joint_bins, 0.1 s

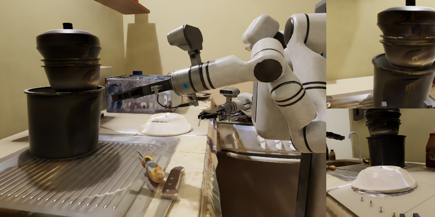R joints -20 108 -66 -67 -62 -92 71, 271 -239 10, 66 74 -11, 75 -67 0, 15. L joints -1 -108 43 121 107 75 -152, 430 327 182, 94 -25 -25, -25 -97 1, 62. Camera 213 907 262, 20 -96 -18, -98 -20 -1

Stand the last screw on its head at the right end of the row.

128 128 128 128 128 128 128 65 128 128 128 128 128 128 128 255
